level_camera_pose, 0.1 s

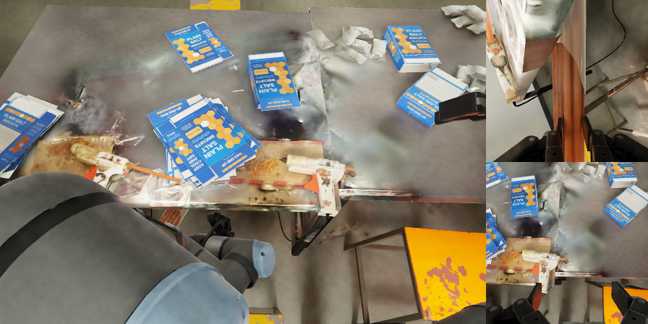R 369 364 299, -1 89 45, 100 1 1, 87. L -205 793 200, -84 49 23, 38 84 -39, 28. Camera 770, 1 86 50, 100 -1 0
R592591325499589545600501501087 L449698300416549523538584461028

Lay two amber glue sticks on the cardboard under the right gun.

L448699300416549523538584461000
